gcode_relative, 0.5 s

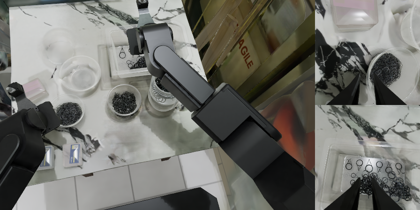R 627 -32 113, 55 1 -84, 4 -100 1, 19. L 464 257 41, 38 -13 -91, 27 -93 24, 22. Camera 215 79 718, 32 -17 -93, -21 -97 10

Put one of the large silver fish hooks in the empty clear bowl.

T1 G91 G1 X0.0 Y0.0 Z0.0 A0.0 B0.0 C0.0 S17.8
T2 G91 G1 X-3.2 Y7.7 Z28.4 A2.7 B3.0 C-9.8 S18.7
